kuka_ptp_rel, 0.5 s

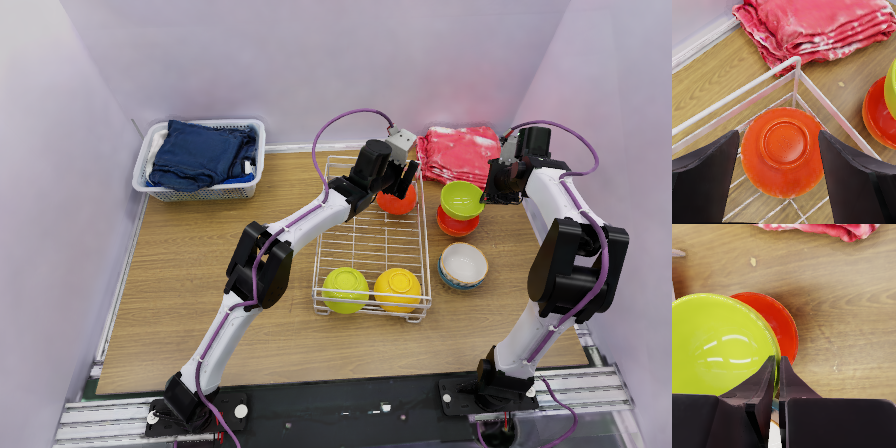R joints -15 104 82 -34 -10 0, 436 -386 134, 59 3 -81, -15 -98 -15, 5. L joints -43 144 127 -3 0 0, 512 -176 152, 68 -64 -35, -69 -73 0, 67. Camera -134 25 896, 56 -3 -83, -6 -100 0

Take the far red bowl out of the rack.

R: PTP_REL {A1 -0.01, A2 0.02, A3 0.13, A4 -0.14, A5 0.01, A6 0.00}
R: GRIP(0.0)
L: PTP_REL {A1 -0.06, A2 -0.09, A3 -0.02, A4 -0.20, A5 -0.15, A6 0.03}
L: GRIP(66.6)
